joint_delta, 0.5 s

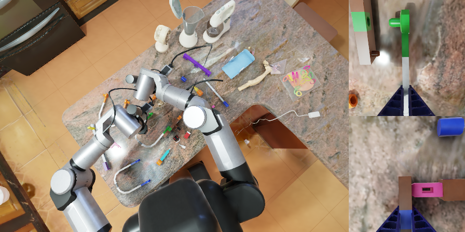R joints -99 -26 98 -42 -88 74 18, 544 -175 26, 22 -37 -90, -90 -43 -4, 14. L joints -83 35 -63 -87 78 88 85, 394 24 48, 5 -10 -99, -90 -43 0, 8. Camera 223 -84 960, 15 -7 -99, -43 -90 0

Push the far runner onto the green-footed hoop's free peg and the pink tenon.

R499490500485497502503486 L500500500500500500500492
